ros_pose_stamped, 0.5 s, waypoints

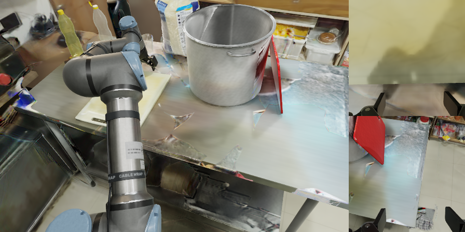R 370 -386 418, 48 1 -88, 3 -100 0, 88. L 913 462 4, 26 -3 -97, 14 99 1, 87. Camera -118 4 773, 66 22 -72, 22 -97 -9
right_pose: {position: {x: 0.3699, y: -0.3855, z: 0.4181}, orientation: {x: -0.969, y: -0.016, z: -0.248, w: 0.003}}
right_gripper: {position: 0.0876}
left_pose: {position: {x: 0.9132, y: 0.4618, z: 0.0035}, orientation: {x: 0.068, y: 0.989, z: -0.006, w: 0.132}}
left_gripper: {position: 0.0875}

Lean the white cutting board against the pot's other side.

left_pose: {position: {x: 0.9136, y: 0.4616, z: 0.0019}, orientation: {x: 0.069, y: 0.989, z: -0.007, w: 0.131}}
left_gripper: {position: 0.0876}
